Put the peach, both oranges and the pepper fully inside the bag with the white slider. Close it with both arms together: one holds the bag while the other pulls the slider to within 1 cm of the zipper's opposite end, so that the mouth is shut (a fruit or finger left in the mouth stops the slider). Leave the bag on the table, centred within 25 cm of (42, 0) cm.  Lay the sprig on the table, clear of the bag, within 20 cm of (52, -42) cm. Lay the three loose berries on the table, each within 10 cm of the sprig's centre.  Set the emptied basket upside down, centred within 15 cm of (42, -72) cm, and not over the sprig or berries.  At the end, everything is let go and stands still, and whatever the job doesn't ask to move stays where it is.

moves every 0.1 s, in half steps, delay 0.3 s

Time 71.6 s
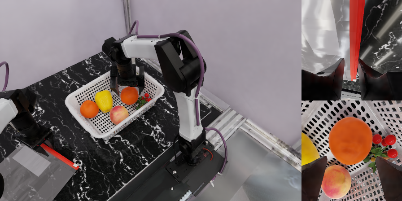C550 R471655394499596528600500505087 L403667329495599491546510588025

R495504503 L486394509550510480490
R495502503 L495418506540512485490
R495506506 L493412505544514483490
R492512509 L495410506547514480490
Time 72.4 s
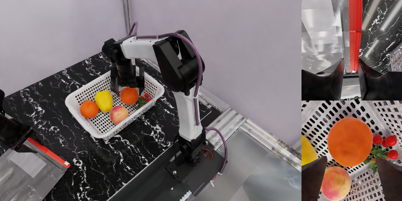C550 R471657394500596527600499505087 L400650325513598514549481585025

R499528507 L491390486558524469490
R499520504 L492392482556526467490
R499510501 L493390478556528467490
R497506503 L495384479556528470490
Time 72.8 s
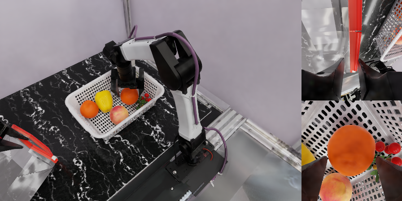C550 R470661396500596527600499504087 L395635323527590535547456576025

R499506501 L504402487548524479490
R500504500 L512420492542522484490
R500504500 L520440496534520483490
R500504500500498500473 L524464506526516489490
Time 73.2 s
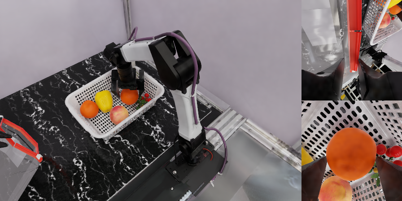C550 R470662396499596528600500504087 L391624320543577548544436563025

R499500501501498501473 L526482516521514495490
R499498501501500501480 L519494517515510498490
R499498501500500500483 L518502519513508501490
R500498500500500500483 L521508522511508502490
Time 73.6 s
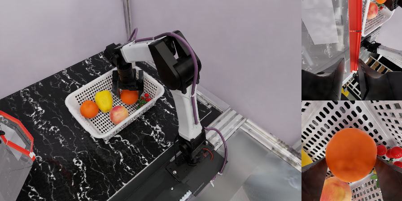C550 R470663396499596528600500505077 L392618319551568553543427553025

R499498501500500500483 L522512523510506501490
R499498501 L521516522507504501490
L517514520506502503490
L512514519506502503490
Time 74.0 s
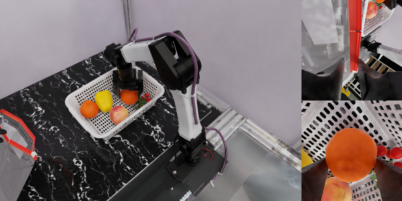C550 R470663396499596528600500505077 L393618320551568553544427552025

L512514519506502505490
L509512514504502504490
L506510511504502504490
L505506510504502504490
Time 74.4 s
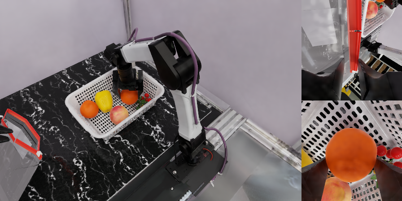C550 R470663396499596528600500505077 L395620322552568552544427551025

L503506508506500503490
L503506508506500503490
L503506508506502503490
L505500507506502503490
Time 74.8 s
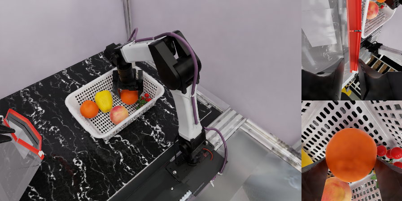C550 R470663396499596528600500505077 L396621322551568552545427552025

L503496505506502503490
L503496503
L501494499
L503492497
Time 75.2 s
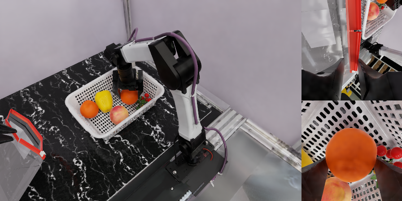C550 R470663396499596528600500505077 L396622323551568552546427551025

L503490497
L503490497
L503490497
L503492497
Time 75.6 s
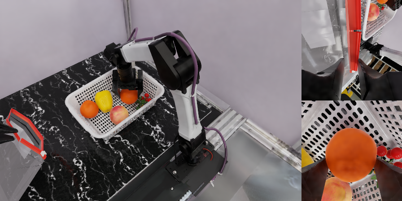C550 R470663396499596528600500505077 L396623324551568553546427550025

L501494499
hold
hold
hold
hold
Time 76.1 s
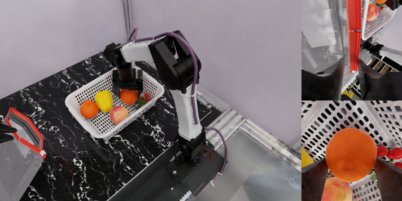C550 R470663396499596528600500505076 L396622324550568553547427549025

R499454499503490505490
R499406499505478512490
R497362500508468518490
R497328500513464525490
R494332492514460526490
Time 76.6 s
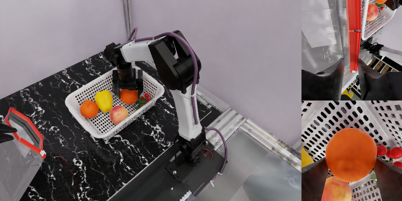C550 R470661396498596527600500508076 L396622324550568553547427549025

R492356479511456523490
R485398463505452521490
R476424455505450521490
R466440451508450524490
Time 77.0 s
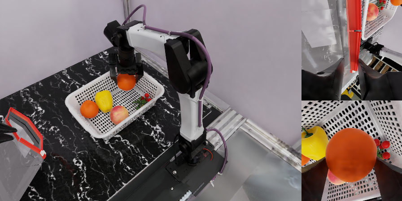C550 R468639398483593532597510521076 L396622324550568553547427549025

R456442450510448528490
R448448448514446532490
R437458444515444535490
R430470443516444536490
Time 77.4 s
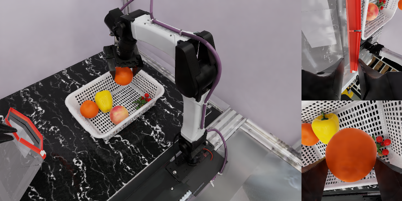C550 R466628393467590528588519543076 L396622323551568553546427550025

R426472445516444536490
R424472447516444539490
R424468447518444540490
R425468446518442543490
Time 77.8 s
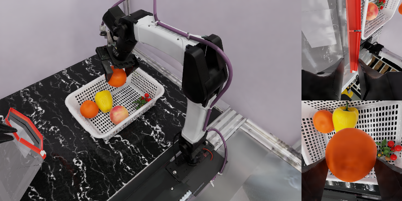C550 R459625385451585521573526563076 L396622323551568553546426550025

R423464445519442544490
R423462442519442544490
R423460442519442544490
R425460440519442544490
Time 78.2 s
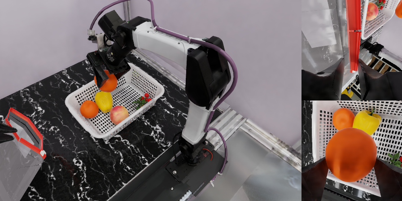C550 R451624377437577511552532579076 L396622323551568553546426550025

R427460440518442546490
R429462439518442546490
R429462436517440544490
R429464436517440544490
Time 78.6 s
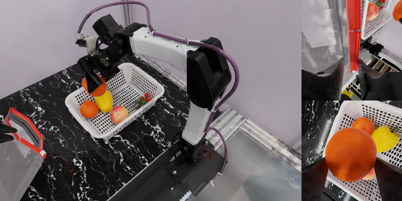C550 R442622370425567498527533590076 L396622323551568553546426550025

R428470433515440543490
R429476436515440540490
R430476434515440540490
R433472434514440542490
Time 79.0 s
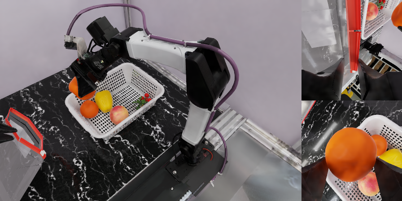C550 R435618363419556484503531595076 L396622323551568553546426550025

R431460436515440546490
R431452436515440549490
R433450434515440549490
R434456433515440546490
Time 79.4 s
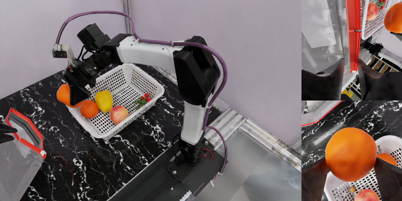C550 R426619355419547464474526593076 L396622324551568553546426550025

R438462431512442543490
R443474432511450539490
R448486432507458534490
R452502433506468527490
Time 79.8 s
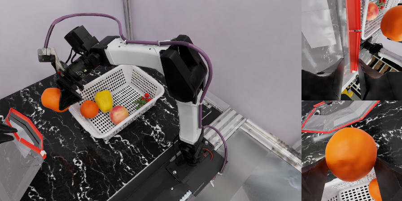C550 R418617348423538449452516586076 L396622324551568553546426550025

R451510437504478522490
R453520444504484520490
R456530450502490518490
R462550455501494511490
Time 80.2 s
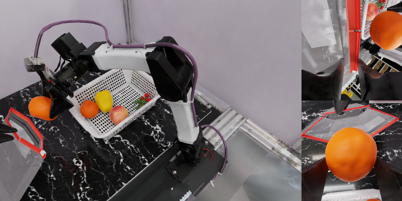C550 R410619340429533438436508577076 L396622324551568553546426550025

R465566458499496507490
R460566458500498506490
R460556458500500508490
R462542461500500508490
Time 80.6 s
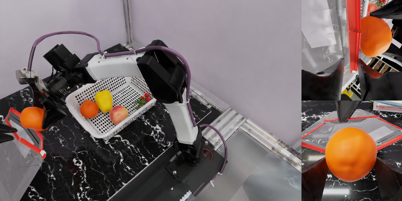C550 R405624334431530435433504574076 L396622324551568553546426550025

R473522470500500508490
R476514476500500508490
R480514477500500508490
R482516475500500506490
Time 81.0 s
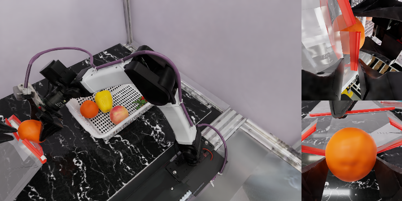C550 R400634328431531434432505573076 L396622324551568553546426550025

R483520474
R487520475
R487518478
R487516478
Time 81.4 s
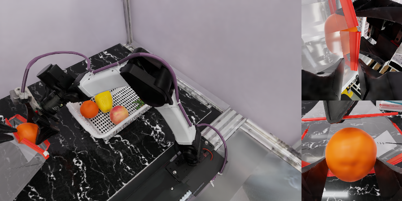C550 R398635327430530435432503574076 L396622324551568553546426550025

R487516478
R489512479
R493508483
R495504488
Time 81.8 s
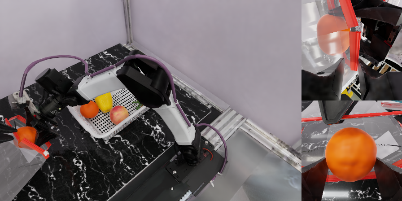C550 R396638325430530435433503574076 L396622324551568553546426550025

R497500489
R498500487
R498502487
R498502487
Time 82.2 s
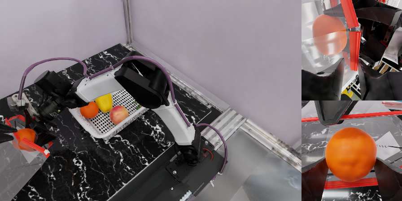C550 R396639325430530435433503574076 L396622324551568553546426550025

R501504490
R501504496
hold
hold
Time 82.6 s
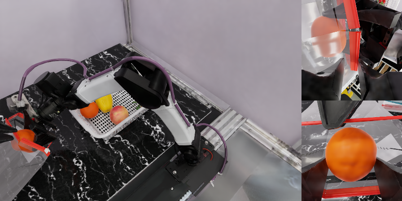C550 R395639323430529435432502574076 L396622324551568553546426550025

hold
hold
R506506500498500496514
R511508497497498495512
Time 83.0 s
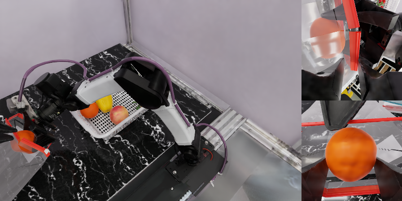C550 R395639323430529435432502573076 L396622324551568553546426550025

R536478516495496490510
R563446535492496488500
R581412554494496489500
R592374569494496497500
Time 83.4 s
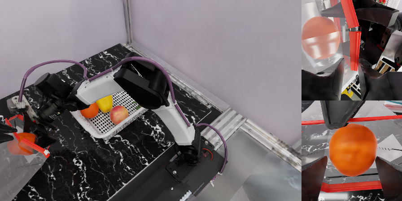C550 R395639323430529434432503573086 L396622324551568553546426550025

R569384546497494503500
R563402538499494504500
R560426535501496501500
R563444535
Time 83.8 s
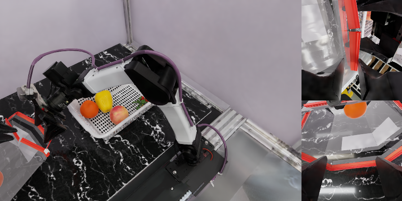C550 R404633332430532436435510575087 L396622324551568553546426550025

R566446543505508494500
R568446547509518490500
R571454537513524482500
R574470534514530475500
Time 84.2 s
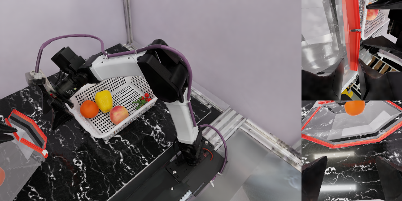C550 R412628340430535438438512577087 L396622324551568553546426550025

R578490533511534467500
R581510532509538460500
R585516531506542454500
R587516529506542454500
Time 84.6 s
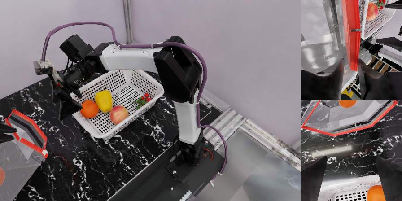C550 R420622345426544449448511585087 L396622324551568553546426550025

R588512531505544456500
R588510531505544456500
R589510529505544456500
R589510529505544456500
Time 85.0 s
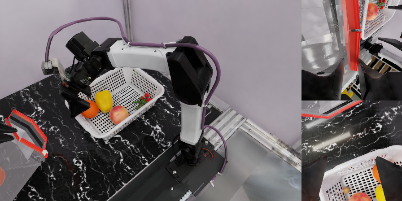C550 R427625349427558462464515592087 L396622324551568553546426550025

R591508528505544456500
R591504530506544457500
R591500530506544457500
R588494531508544459500
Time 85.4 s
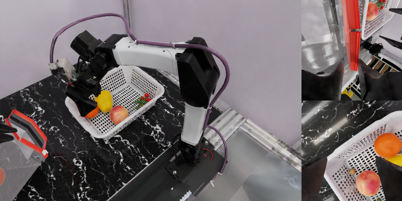C550 R438629353436574479488518598087 L396622324551568553546426550025

R585490531509544460500
R582484531509544463500
R582484531509544463500
R582486531509544463500
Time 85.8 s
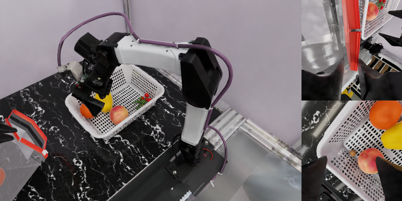C550 R447633356449585490508516598087 L396622324551568553546426550025

R577490531509544465500
R571494532510542468500
R554494524507532477500
R543500515505522483500
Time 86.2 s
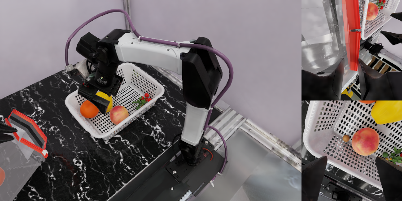C550 R456634360463593502528509595087 L396622324551568553546426550025

R536506508502514486500
R533512502499512489500
R533516500499510489500
R533516500498508490500
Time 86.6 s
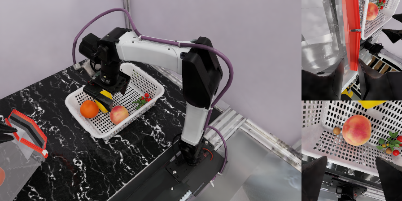C550 R461634363472596510541503591087 L396622324551568553546426550025

R528512501501508493500
R524508503500508494500
R521506503501508496500
R517498505501506499500
